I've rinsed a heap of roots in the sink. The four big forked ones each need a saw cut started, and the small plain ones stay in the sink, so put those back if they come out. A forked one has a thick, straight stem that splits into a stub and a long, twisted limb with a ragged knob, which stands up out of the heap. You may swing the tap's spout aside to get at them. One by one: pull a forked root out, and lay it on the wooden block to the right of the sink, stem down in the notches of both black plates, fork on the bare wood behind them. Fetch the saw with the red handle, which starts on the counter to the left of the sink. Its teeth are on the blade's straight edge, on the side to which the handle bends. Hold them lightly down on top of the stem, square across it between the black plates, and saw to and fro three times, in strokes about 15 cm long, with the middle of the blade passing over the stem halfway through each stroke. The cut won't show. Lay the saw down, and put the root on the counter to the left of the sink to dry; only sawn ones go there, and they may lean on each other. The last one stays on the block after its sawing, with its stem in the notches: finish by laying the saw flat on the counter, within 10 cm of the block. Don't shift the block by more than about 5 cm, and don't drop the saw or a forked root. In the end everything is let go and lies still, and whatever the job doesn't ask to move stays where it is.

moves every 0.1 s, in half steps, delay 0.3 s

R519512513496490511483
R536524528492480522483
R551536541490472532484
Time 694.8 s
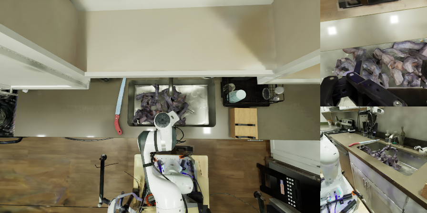C583 R494744237501599486401503513088e505666128

R557542551489468540494
R555540558489468543500
R553536562491466543500
R553532565491466543500
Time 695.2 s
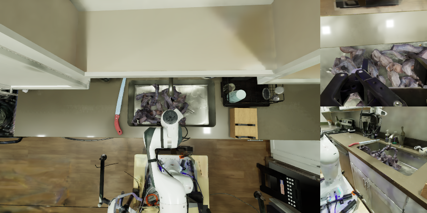C583 R499748239494598483400495504071e506665132

R555530564494466543500
R555530561493468545500
R557528560494468546500
R559528560495468545500
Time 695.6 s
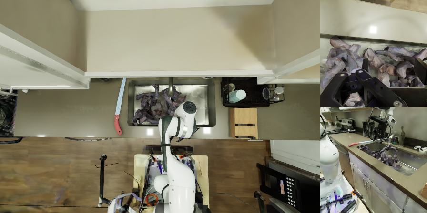C583 R508755245478595477404474488071e510664145

R561528562497468547500
R559528563500468547500
R560528564501470548500
R559528563502472547500
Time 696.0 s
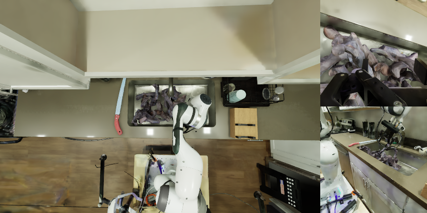C583 R517761252462588470414455475071e513667161

R557524560503474544500
R546518553504478536500
R525518537503484526500
R505514522502490519500
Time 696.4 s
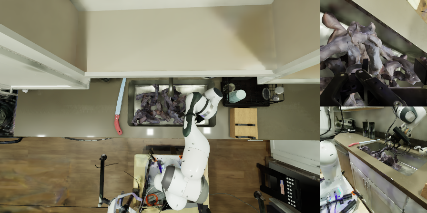C583 R525767258448578465431438464071e518673178

R492510512503492513500
R487504506502494512500
R488502504503496510500
R488502502503496510500
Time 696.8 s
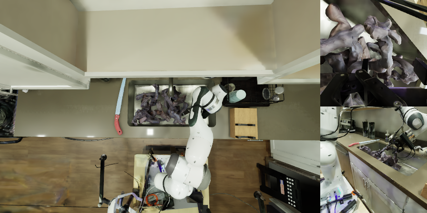C583 R529773262442572461441431459071e522679188

R487504500502498509500
R486508499502498509500
R486506499502498509500
R490504500504498507500
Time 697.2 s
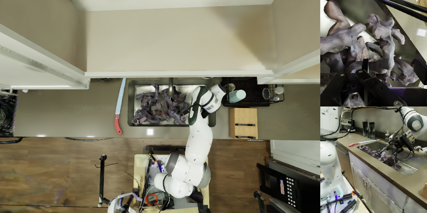C583 R528775262442571460443429458071e522680190

R494500502504500505500
R495496504504500505500
R495496504504500505500
R495496504504500505500
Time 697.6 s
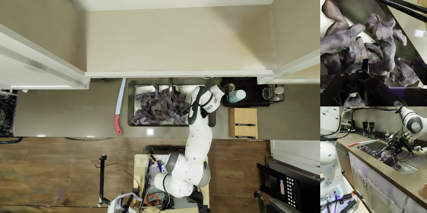C583 R526776261441570459445428458071e522680190

R495496504
R498496501
hold
hold
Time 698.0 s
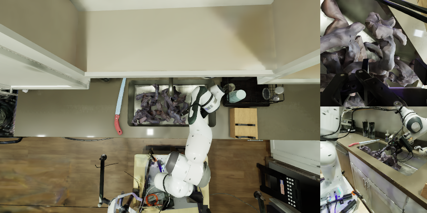C583 R526776261440569460446428457071e522680190

hold
hold
hold
hold
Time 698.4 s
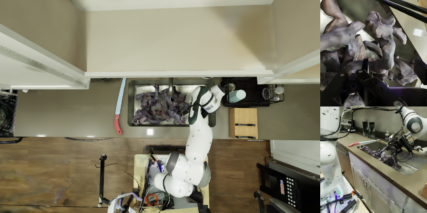C583 R526776262439569460446428456071e522680190

R478518489
R458536477502496499500
R458538477
R453542471
R456544469
R463538471
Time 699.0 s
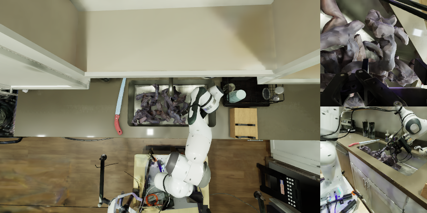C583 R523779261439569460447428456071e522680190

R468532474
R480518482
R488508489
R493502495503500497460
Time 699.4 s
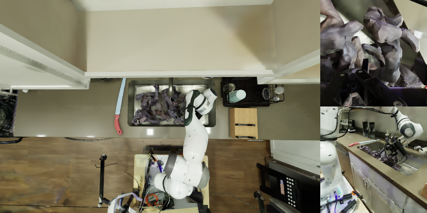C583 R517785257440569459447427455071e520679189

R496500498503500497460
R497500500502500499460
R497500500502500499460
R497500500502500499460
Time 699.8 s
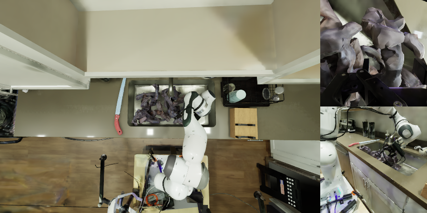C583 R516787255440569459447428455064e520678188

R499500498502500499461
R500500497500500500471
R502500499500500500472
R502500499499500498472
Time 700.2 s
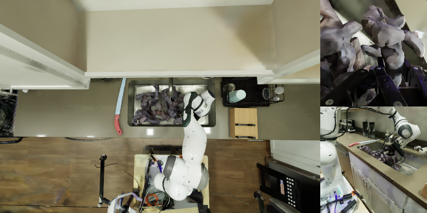C583 R515787256440569460447428455029e519678187

R502500499499500498472
hold
hold
hold
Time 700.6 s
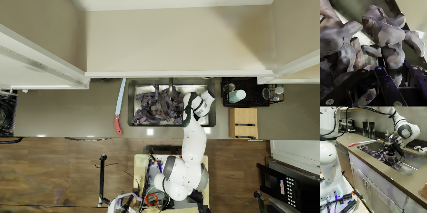C583 R515787255440570460447429454029e519678187

hold
R502480499
R502460499
R502432499
R502408499
R503384497
R504370499
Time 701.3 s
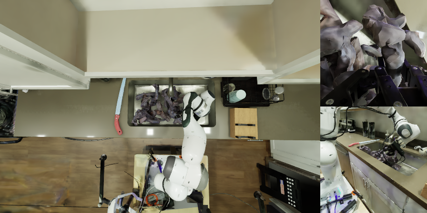C583 R515786256441570460447429454029e519677186

R509364498502500499490
R515362496506498498490
R523362487514500499490
R531358478522500498490
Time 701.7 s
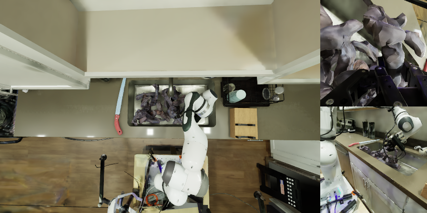C583 R514773255440570461447429454028e518674180

R536356468529500497490
R540356460534500498490
R538360451538498500490
R537364447541498500490
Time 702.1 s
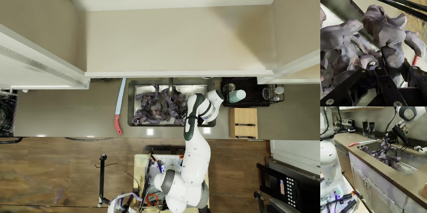C583 R516755254440573468447433448028e517669170

R524406457530496502490
R513444471518496500490
R503476485508496501490
R501494494
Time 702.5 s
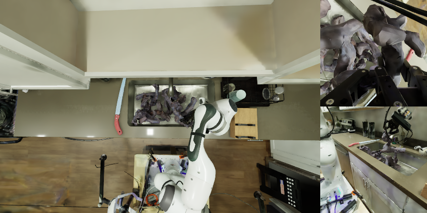C583 R522735250440578483445444437028e515665155

hold
R504496505
R505492506
R505492506
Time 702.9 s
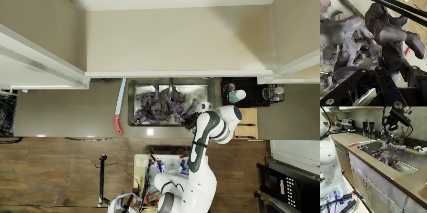C583 R522731246439578487446447435028e514665148

R505492506
R505492506
R504494505
R503496503
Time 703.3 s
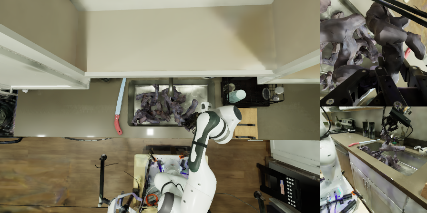C583 R522731246439578487447448434028e514665148

hold
hold
hold
hold
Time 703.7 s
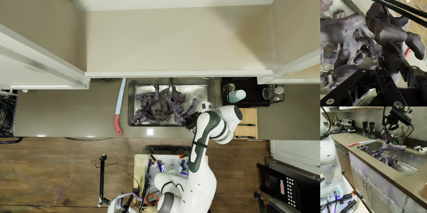C583 R523730247440579488446449433028e514665149

hold
hold
hold
R519496505494514492490
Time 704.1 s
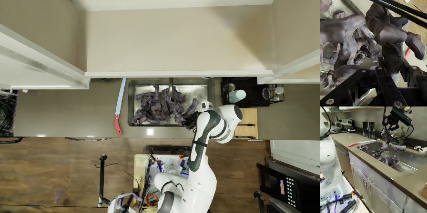C583 R523730247440579487447448433028e514665149

R539492512487528485490
R556488518484540477490
R564488525483548473490
R567488528483552473490
R567490531483554473490
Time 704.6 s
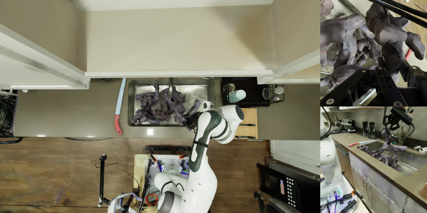C583 R526730247441580488441447438028e514665149

R568492532484554471490
R571494533484554471490
R573494536486556473490
R576496536487556475490
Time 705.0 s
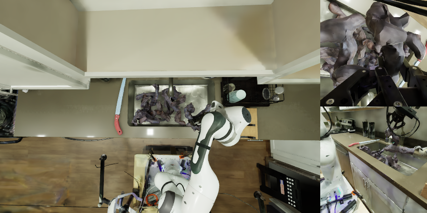C583 R535727249449586494423451459028e514665149

R579496536490558475490
R580496535490558475490
R583494535493558475490
R583492535494558477490
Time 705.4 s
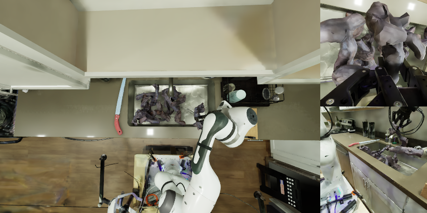C583 R546726253458591499410459484028e515665150

R586492536495560478490
R588492534495560478490
R592492533496560480490
R595492534498560478490
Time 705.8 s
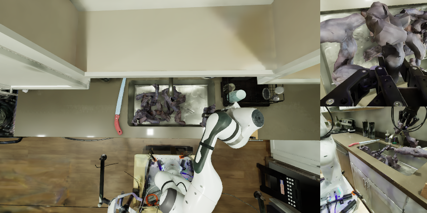C583 R557724256468595506406468511028e515665152

R596490532499560480490
R596490532502560480490
R598488531503560482490
R601488529505560483490
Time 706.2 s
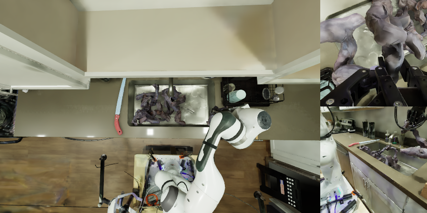C583 R570723260479597512410476537028e516665153

R602486527506560482490
R606484525507560484490
R606484525509560485490
R607482524510560487490
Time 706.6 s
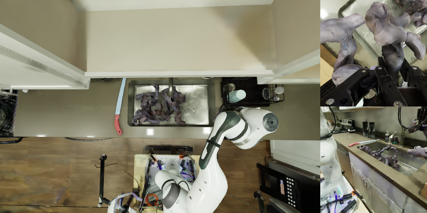C583 R583721263489598517423481561028e518666156

R607482521511560486490
R609480519513558487490
R608478518515558487490
R606478516515558487490
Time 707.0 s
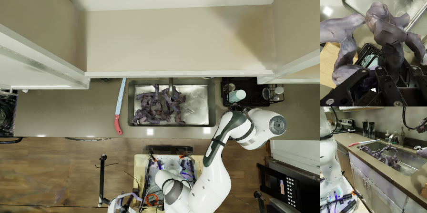C583 R598719265500597523443481580028e520666158

R607476514517558489490
R607476514520556489490
R607474511520556489490
R608474509521556491490
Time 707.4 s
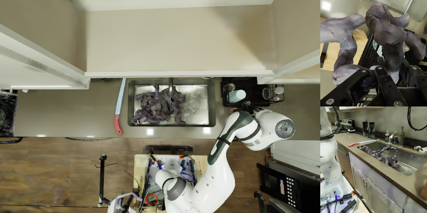C583 R613716266512595528466477591028e523667161

R577480509516540492490
R572480509516536492490
R566480508515534493490
R566480508515534493490
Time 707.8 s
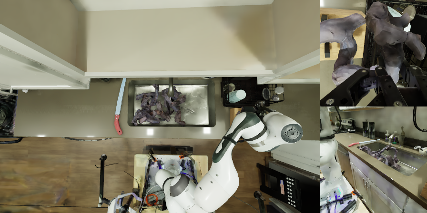C583 R627713266522592533490469595028e525668163

R550484508512526493490
R546486509511522494490
R540486508511520494490
R540484508511520494490
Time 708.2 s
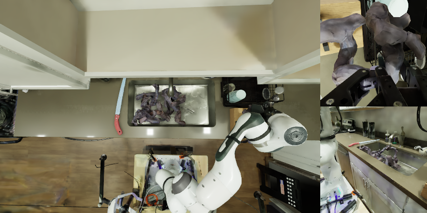C583 R635711266528589535504463593028e527669164

R538486508511518494490
R535486508509516495490
R530488509509516495490
R530488509509516495490
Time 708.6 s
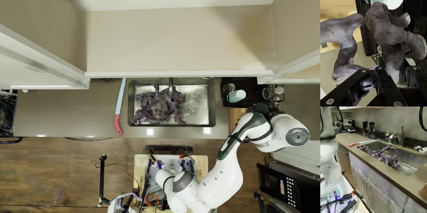C583 R640710266532588535511459591028e528670166

R530488509509514495490
R526488510508512494490
R519490510506508495490
R513490510506506495490
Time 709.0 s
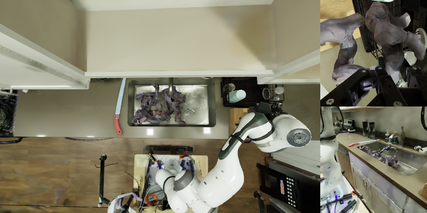C583 R643710266534587536517457589028e529670166

R510490510503506495490
R510490510503506495490
R510492510503504495490
R509494508502504496490
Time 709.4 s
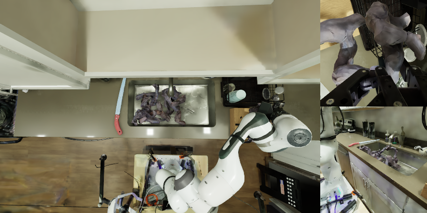C583 R645709266535586536518456588028e529671167

R505496506
R503498503
hold
hold
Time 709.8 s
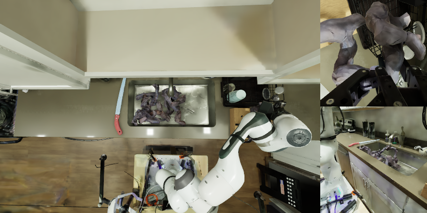C583 R646708266537585537519454587028e530671167

hold
hold
hold
hold
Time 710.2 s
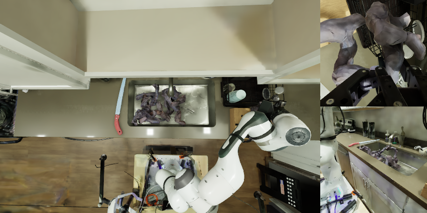C583 R646708267538585536520454587028e530671168

hold
R497526500
R496550501
R496568501498498501490
R493578501
R492572496
R491564495
R489542493
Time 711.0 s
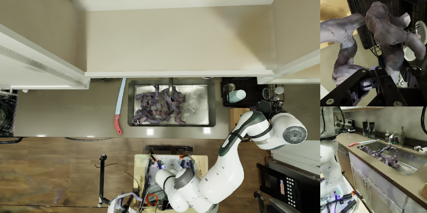C583 R647713268538585536520455587028e530671168

R486536493
R486532493
R486534493
R486528493
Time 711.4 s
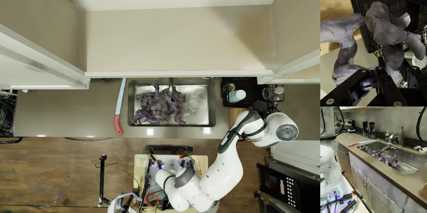C583 R647722268538586535520456587028e530672169

R486526493
R486524493
R485524494
R485526494
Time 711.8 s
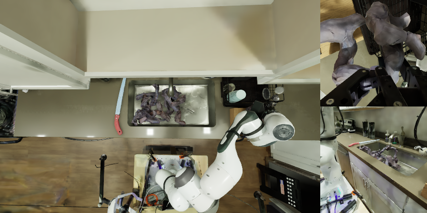C583 R647725268538586535520456587028e530672169

R486528496
R488522495
R488516495
R488510495
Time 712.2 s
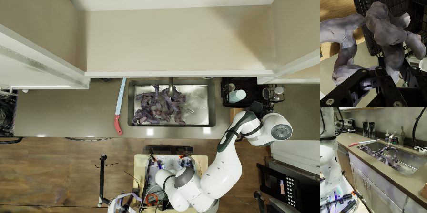C583 R647728268538586535520456587028e530672169

R488508495
R486508496
R486508496
R486508496
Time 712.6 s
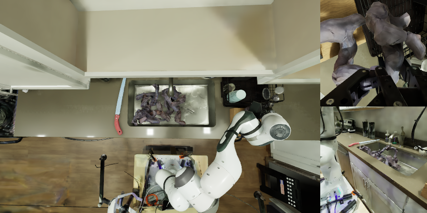C583 R647729268539586535520456587028e530672169

R489508496
R489508496
R492510496
R496510495
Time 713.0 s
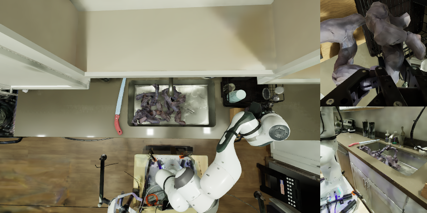C583 R647729268539585535519455587028e530671169

R496508495
R498508494
R498508494
R499508496500502503540
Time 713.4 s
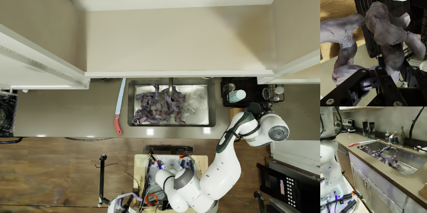C583 R646729268538585536518455587028e529671168

R499508496500502503540
R499508496500500503540
R500502497498500501535
R503492503500500500526
